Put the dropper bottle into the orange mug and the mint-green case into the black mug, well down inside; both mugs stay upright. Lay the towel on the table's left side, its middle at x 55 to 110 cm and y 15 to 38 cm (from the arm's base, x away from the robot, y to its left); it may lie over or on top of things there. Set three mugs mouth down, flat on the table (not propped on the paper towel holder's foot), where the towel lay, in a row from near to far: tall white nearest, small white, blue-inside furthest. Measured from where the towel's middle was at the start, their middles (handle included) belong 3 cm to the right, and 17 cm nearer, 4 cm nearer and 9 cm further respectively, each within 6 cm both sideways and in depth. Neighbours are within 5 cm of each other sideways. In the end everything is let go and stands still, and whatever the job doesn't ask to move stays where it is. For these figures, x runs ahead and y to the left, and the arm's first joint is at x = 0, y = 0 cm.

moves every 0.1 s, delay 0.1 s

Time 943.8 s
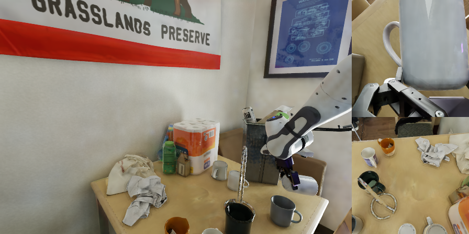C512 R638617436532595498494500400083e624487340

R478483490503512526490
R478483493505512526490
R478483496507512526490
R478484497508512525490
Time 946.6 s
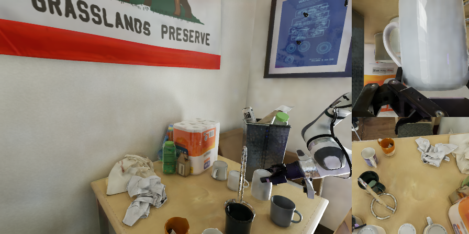C512 R602607438425548546448501415083e648481340

R503505494498503500490
R503505494498503500490
R503505494
R503505494
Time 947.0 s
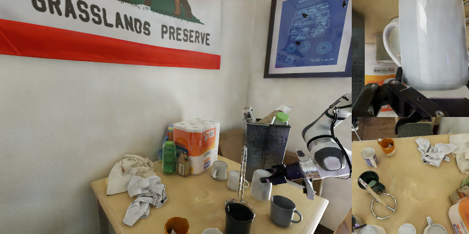C512 R602608438426548547447500415083e648481340

R503503496
R502501498
hold
hold
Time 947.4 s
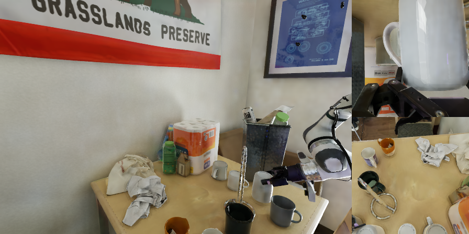C512 R602609437426549547446499416083e648481340

hold
R500498500
R500497500
R500497500
R500498500
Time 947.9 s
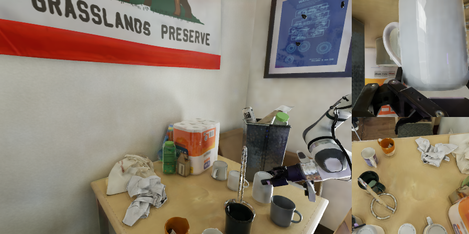C512 R602609437427549547446499416083e648481340

hold
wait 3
R500506499
R500511499
R500514500
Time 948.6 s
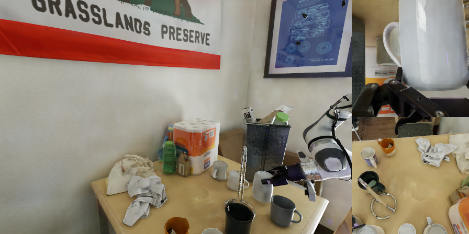C512 R602609437427549547446499416083e648481340

R500517501
R499518502
R499518503
R499515504
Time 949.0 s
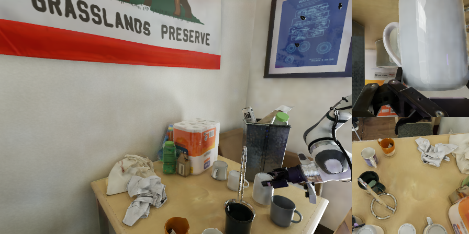C512 R603611436427549547445500416083e648482340

R498512505
R498509506
R498507506
R498507506501499501514
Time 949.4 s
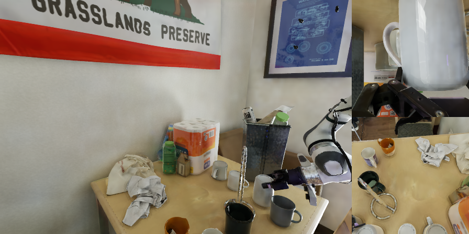C512 R603613435427550547445499416083e648482341

R498507506501499501505
R498507506501499501505
R499506505
R501509501
